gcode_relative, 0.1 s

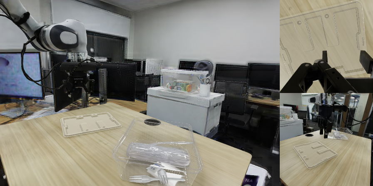R 550 47 137, 2 -2 -100, -81 59 -3, 60. Camera 141 -591 341, 79 57 -21, 59 -81 5

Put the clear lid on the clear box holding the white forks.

G91 G1 X1.3 Y-0.1 Z-12.6 A0.2 B0.2 C2.0 S59.9
